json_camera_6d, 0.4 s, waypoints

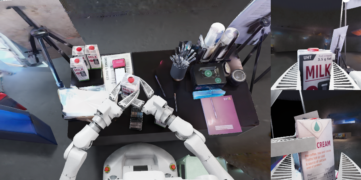R -21 -12 1093, -74 -61 27, 67 -65 37, 118. L -25 -18 1042, 62 -73 27, 78 57 -25, 80. Camera 1324, -1 -41 -91
{"right": {"position": [-0.021, -0.012, 1.093], "rotation": [0.049, -0.453, -0.890, 0.667, -0.649, 0.367], "gripper": 0.118}, "left": {"position": [-0.025, -0.018, 1.042], "rotation": [-0.030, -0.372, -0.928, 0.782, 0.569, -0.254], "gripper": 0.080}}

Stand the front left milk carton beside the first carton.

{"right": {"position": [-0.021, -0.014, 1.093], "rotation": [0.048, -0.452, -0.891, 0.668, -0.649, 0.365], "gripper": 0.120}, "left": {"position": [-0.022, -0.015, 1.045], "rotation": [-0.026, -0.375, -0.926, 0.784, 0.567, -0.252], "gripper": 0.042}}
